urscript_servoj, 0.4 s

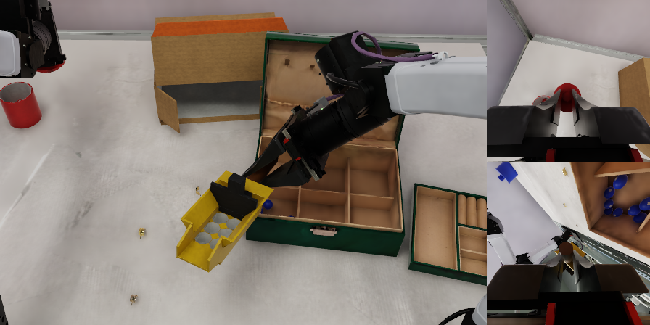R joints 27 96 61 -29 -46 64, 242 -20 133, -5 78 -62, -45 -57 -68, 18. L joints -1 111 72 13 -11 -5, 544 349 123, 88 22 -42, 24 -97 1, 19. Camera -246 -5 699, 67 0 -74, 1 -100 1
servoj([0.4631, 1.6799, 1.0695, -0.5051, -0.7999, 1.1162]) # right
rq_move(200) # right
servoj([-0.0105, 1.9416, 1.2573, 0.2326, -0.1932, -0.0957]) # left
rq_move(197) # left

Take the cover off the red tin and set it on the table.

rq_move(240) # right
servoj([-0.1242, 2.0389, 1.3635, 0.2539, -0.3052, -0.1566]) # left
rq_move(233) # left
